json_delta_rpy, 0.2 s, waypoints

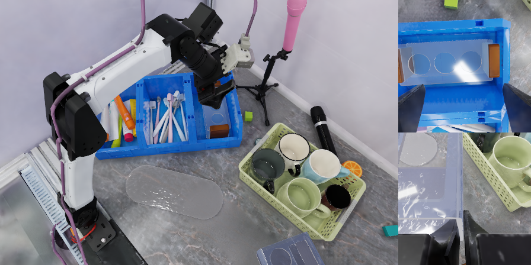R 294 -180 208, 40 86 -32, 90 -43 -3, 4. L 477 273 190, 46 -39 -80, -63 -78 2, 82. Camera 145 -3 767, 32 33 -89, 73 -69 0

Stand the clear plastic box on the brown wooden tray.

{"right": {"position": {"x": -0.2, "y": -40.5, "z": -6.3}, "rotation": {"roll": 1.0, "pitch": -1.5, "yaw": -8.0}, "grip": 0.00}, "left": {"position": {"x": 15.0, "y": 20.1, "z": -30.8}, "rotation": {"roll": 0.9, "pitch": -0.6, "yaw": 2.4}, "grip": 0.98}}
